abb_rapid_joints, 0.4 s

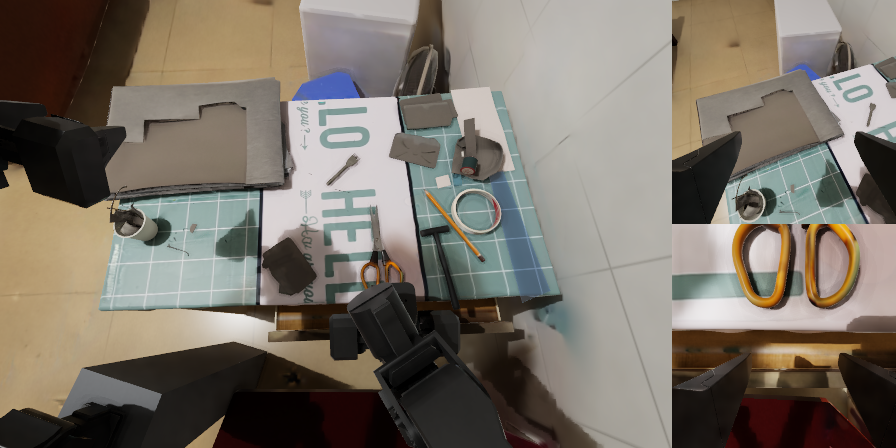R joints 46 104 52 -19 10 27, 272 -71 -13, 35 11 -93, 30 -95 0, 65. L joints -1 70 73 -44 -1 1, 353 306 273, 76 0 -66, -2 -100 -2, 86. Camera 242 5 519, 30 9 -95, 26 -96 0
T_ROB_R: MoveAbsJ [45.9,104.1,52.1,-18.6,10.1,27.0], vmax, fine, tool0;
T_ROB_R: g_MoveTo 65.2;
T_ROB_L: MoveAbsJ [-0.9,69.9,72.8,-43.6,-0.5,0.9], vmax, fine, tool0;
T_ROB_L: g_MoveTo 86.0;

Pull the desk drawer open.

T_ROB_R: MoveAbsJ [45.8,108.3,49.8,-12.0,10.0,27.0], vmax, fine, tool0;
T_ROB_R: g_MoveTo 45.2;
